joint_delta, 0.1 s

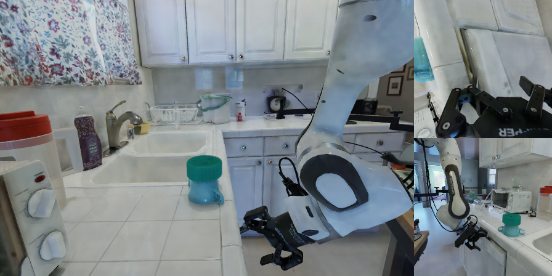R joints 46 44 -17 -133 -145 140 99, 480 147 -96, 75 -10 -65, -65 8 -76, 88. Camera 425 588 305, 33 -91 -25, -94 -33 -4

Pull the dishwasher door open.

R491541505548504511497501
